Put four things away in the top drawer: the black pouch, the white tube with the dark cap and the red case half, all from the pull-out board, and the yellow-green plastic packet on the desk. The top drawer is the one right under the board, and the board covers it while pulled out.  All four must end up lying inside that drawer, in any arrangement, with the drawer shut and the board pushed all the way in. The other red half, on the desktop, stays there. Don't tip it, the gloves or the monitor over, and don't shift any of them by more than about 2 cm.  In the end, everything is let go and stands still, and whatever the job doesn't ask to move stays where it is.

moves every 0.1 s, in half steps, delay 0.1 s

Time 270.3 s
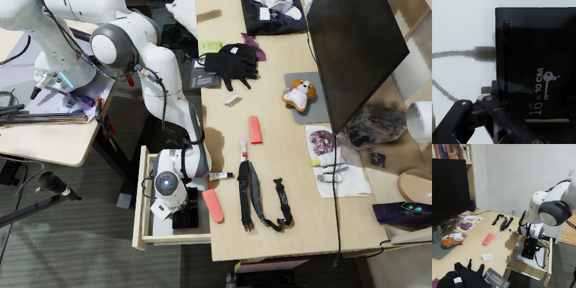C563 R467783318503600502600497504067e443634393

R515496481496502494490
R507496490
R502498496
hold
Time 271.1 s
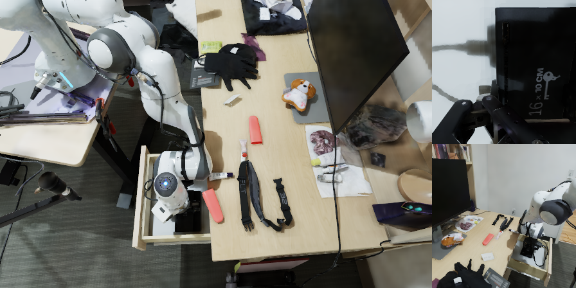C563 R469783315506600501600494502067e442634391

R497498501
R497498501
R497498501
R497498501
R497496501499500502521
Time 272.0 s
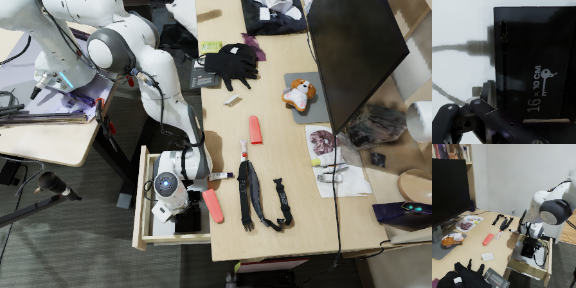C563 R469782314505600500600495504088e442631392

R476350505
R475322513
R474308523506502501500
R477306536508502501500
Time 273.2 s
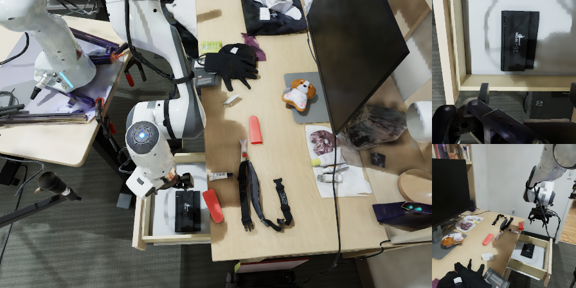C563 R466711318504600497600497507088e436578413

R498408613508508497500
R494442581508506497500
R491466549508506497500
R491480525506508496500
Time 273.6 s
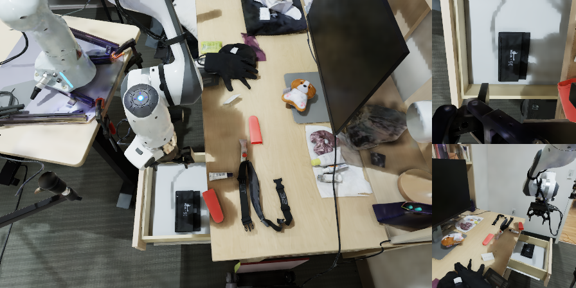C563 R467701331504600499600496507088e430568421

R491486509503508497500
R498486505503508497500
R502484505503506497500
R504486506503506497500
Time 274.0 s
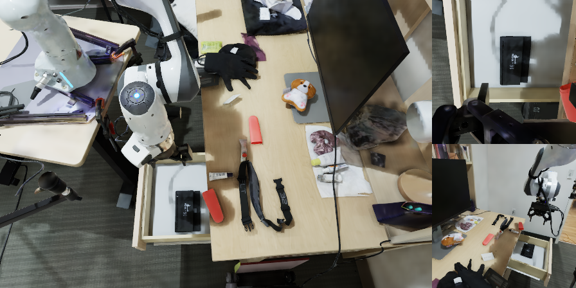C563 R466700332504600499600496505088e429566422

R503488508
R501494507
R499498506
hold
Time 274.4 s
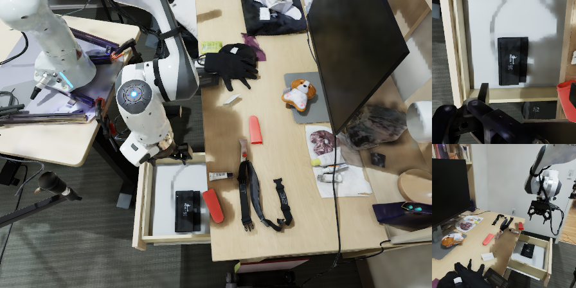C563 R466699332506600501600494503088e428565422

hold
hold
hold
hold
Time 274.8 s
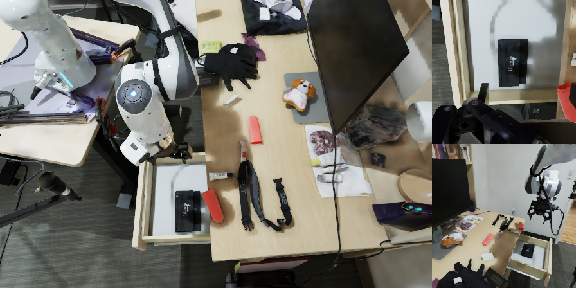C563 R466699333505600501600495503088e428565422

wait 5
R507506510499496502500e503502503
R527518543502486505500e503502508
R556534595504470511500e503500517
R587550658507452514500e501498527
R614556716509436515500e497494536
R629552764508422512500e491490544
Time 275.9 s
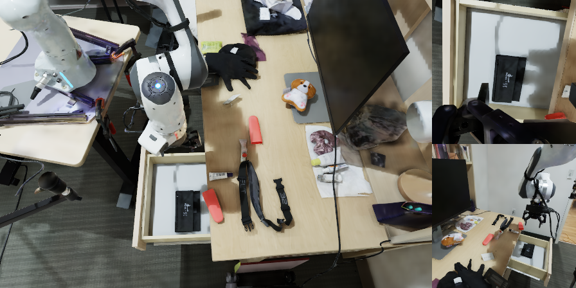C563 R475706352496600506597503524088e428565426

R596530692504444506500e489488530
R591520716504436502500e483484532
R583510750503422499500e476480533
R562500694503440497500e478480521
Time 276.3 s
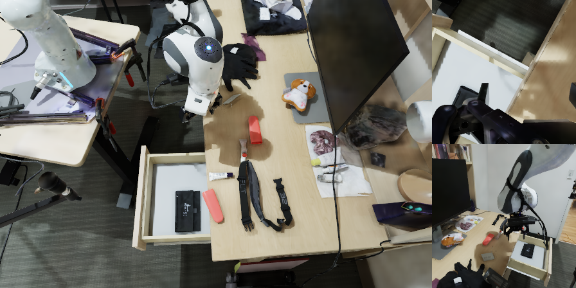C563 R489712389487599505581508559088e427564433

R560492742503432493500e473478532
R545482777502420490500e468476536
R529484713502438490500e473480525
R515474746503432488500e468478532
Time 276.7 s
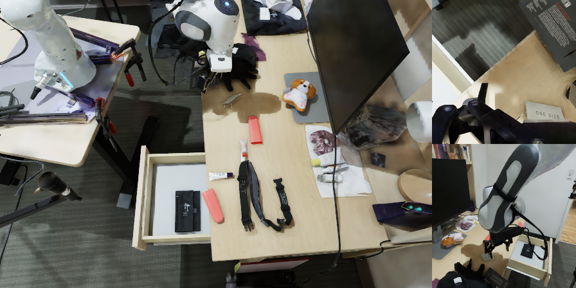C563 R498711429487599501553506585088e424562439

R497464755503426484500e464476532
R482456775504422482500e459474532
R479464699505446485500e466478522
R468464674507452485500e467480520
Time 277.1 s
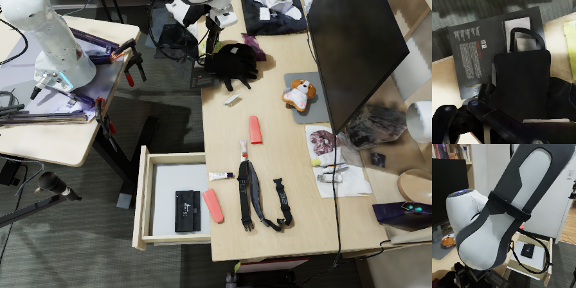C563 R497706468493600498518503598088e420560444

R471468634506458487500e473482512
R475474600505468489500e478486505
R482482564504482491500e484490502
R489490530505492494500
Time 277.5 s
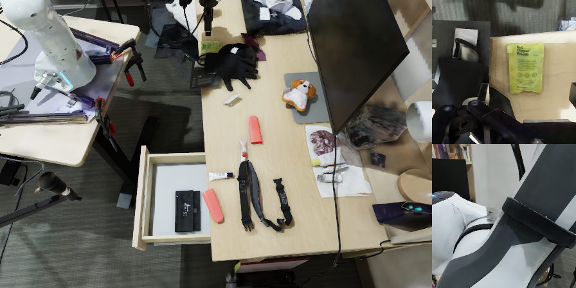C563 R493702485498600498500502600088e417558447

R496494509504498495500
R497496503
R497496503
R498496504
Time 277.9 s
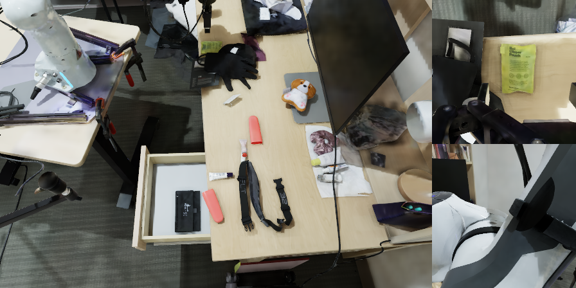C563 R493702486499600499499501600088e417558447

R497496501
R497498501
hold
hold
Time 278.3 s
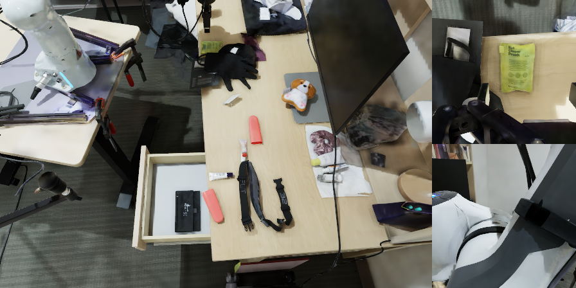C563 R493702486500600500499500600088e416557447

hold
hold
hold
R508522501497498501487
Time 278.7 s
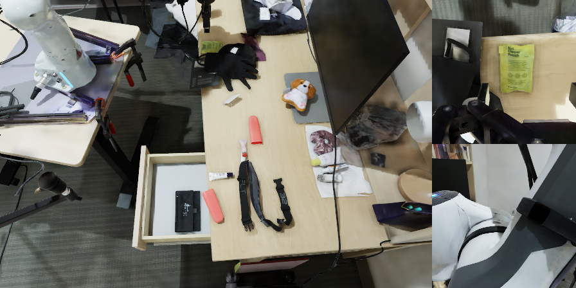C563 R493702486500600500499500600088e416557446

R517544501496498500487
R525564503493500501490
R533580504491500500500
R537588506491502500500
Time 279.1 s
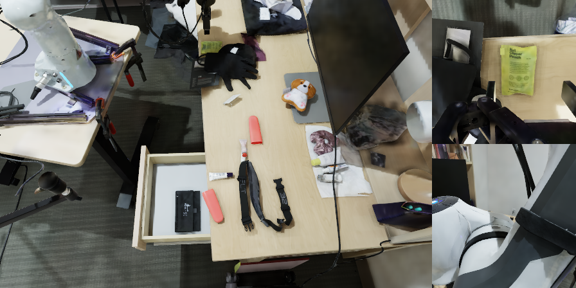C563 R493706486500600498498502600074e419560447

R536588507492502499500
R532584508494502499500
R525578507
R524570504
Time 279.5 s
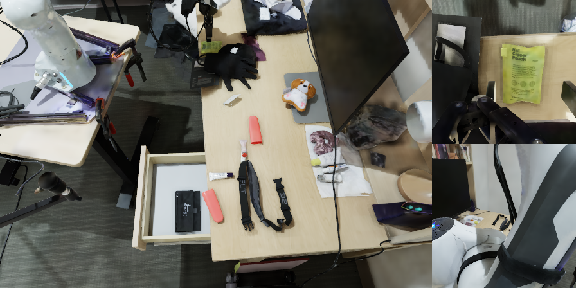C563 R495717486499600497498503600074e425566450

R523566504
R521560503
R519556502
R519550502
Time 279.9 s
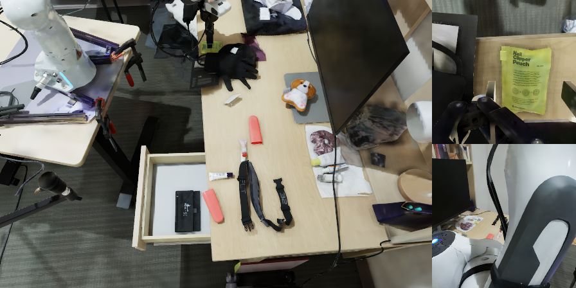C563 R495724486499600497498503600074e429570452

R519546502
R519540502
R519536502
R517530501
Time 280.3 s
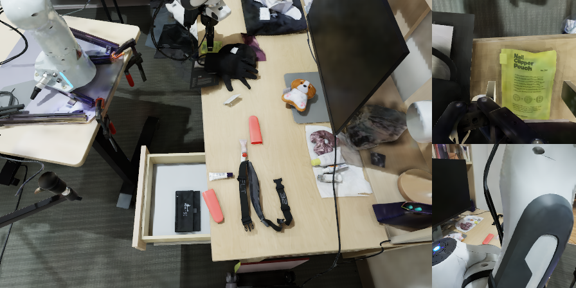C563 R495727486499600497498503600074e431573453

R516526503
R516522503495500498500
R514518502495500498500
R515518500
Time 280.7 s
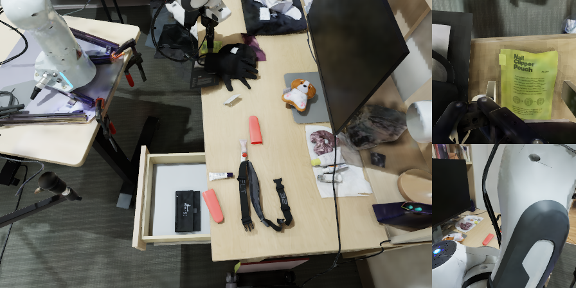C563 R495728486499600497498503600074e432574453

R515518500
R513516501
R508512501
R506508501
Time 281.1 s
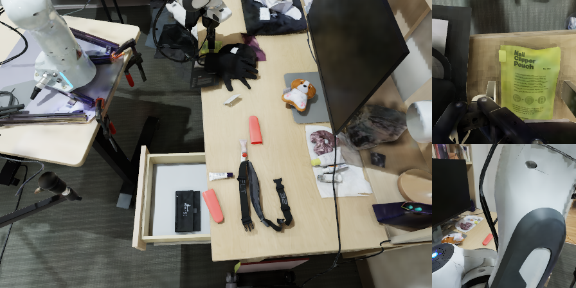C563 R497730486500600495498505600074e432576455

R503502499
hold
R499496497
R496496498
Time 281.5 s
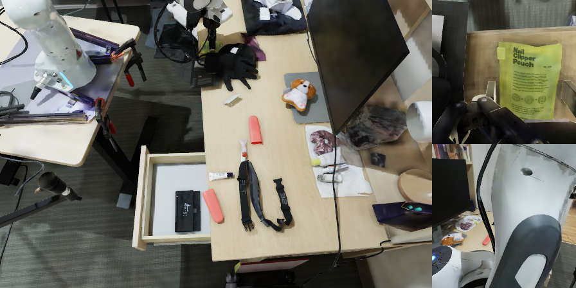C563 R498731486500600495498505600074e433577456

R496496498
R496496498
R496496498
R496496498
R496496498
R496496498
R496496498500500500460
R496496498500500500460
R496496498500500500460
R496496498500500500460
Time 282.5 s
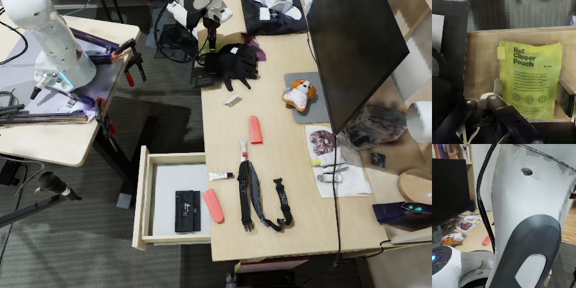C563 R498731486500600495498505600056e433577456

R496496498500500500460
R496498498500500500460
R496498498500500500460
hold
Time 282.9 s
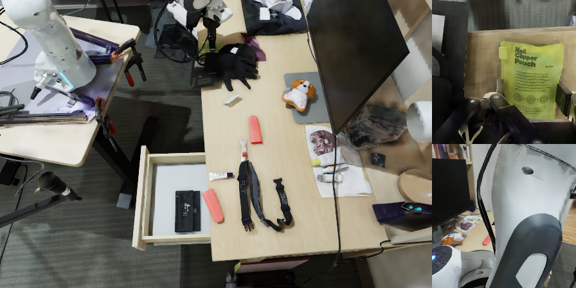C563 R498731486500600495498505600056e433576455

hold
hold
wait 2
R501474503
R500450504
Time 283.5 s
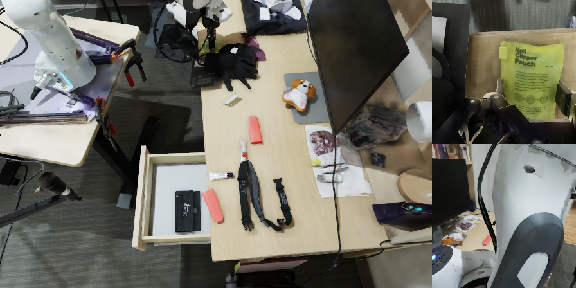C563 R497730486500600495498505600056e431575455

R499406506
R495374506
R479360479
R464360453
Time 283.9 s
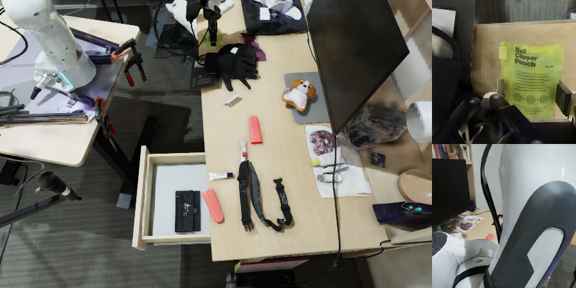C563 R499716487502600494498506600056e426568452

R447390419
R437418397502500505490
R438444404504498506490
R444460420504498506490
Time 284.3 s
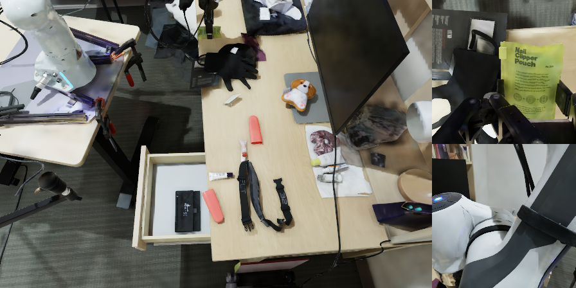C563 R493702473502600493500507600056e415556445

R461474454505496504490
R477484483505496502490
R488492501505496502490
R498496510505498502490
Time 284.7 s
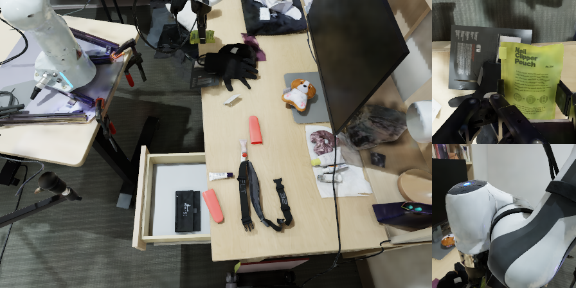C563 R488699466501600492500508600056e410552441

R502498510505498502490
R504498511505498502490
R505498509
R506498507
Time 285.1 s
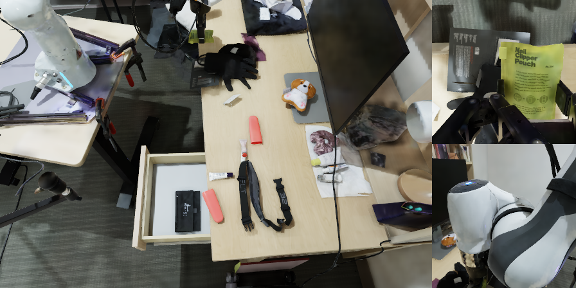C563 R488699467500600494499506600056e409552441

R507498503
R506498501
R506500501
hold
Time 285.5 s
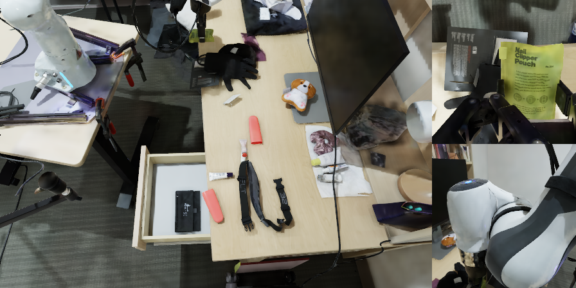C563 R488698467500600495499505600056e409552441

hold
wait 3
R500506491499502502490e504502500
R503514469500512504490e510506498
R505528434501526507490e520510494
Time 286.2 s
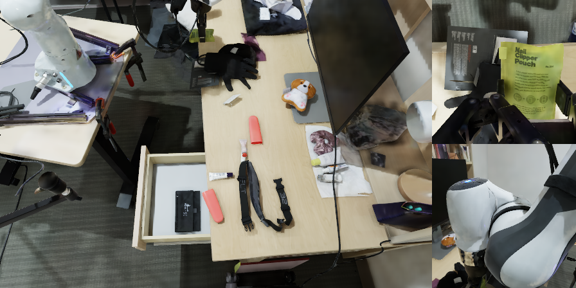C563 R488698467499600495500505600056e410552440

R506542393504542511490e533516491
R506556354505556513490e543524487
R502566319504570515490e551530484
R494570293502580514490e557534482
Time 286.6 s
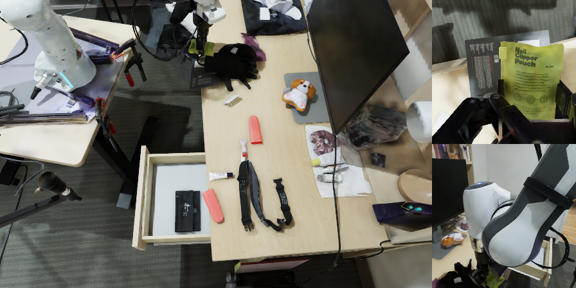C563 R488705448492600500527502596056e414554438

R484570276501588512490e560540479
R473564262499592508490e558542478
R462554253498594505490e556542477
R452542250493594501490e555544476
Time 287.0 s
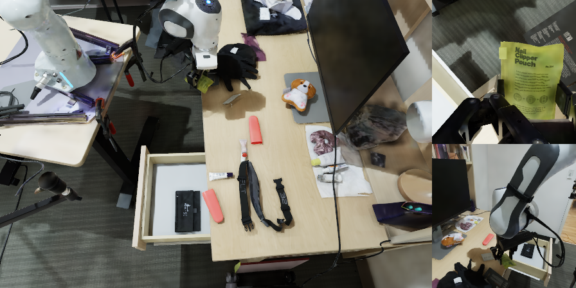C563 R484714413488599507569503573056e421559434

R444530253490592498490e549542478
R438516262486586496490e547540479
R435504278485578493490e540538483
R438494301484568493490e535534485
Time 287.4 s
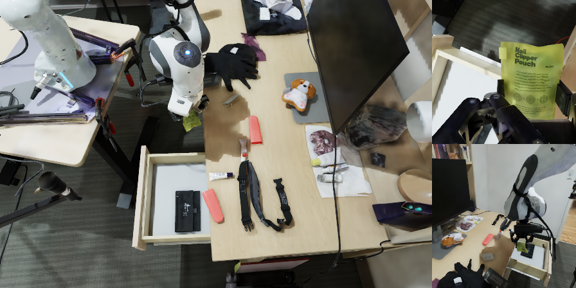C563 R474717376494599508594503533056e427564430

R445488329484558493490e529530489
R456486364484544493490e525524494
R470488405486530496490e518518499
R484490442490516498490e512514503
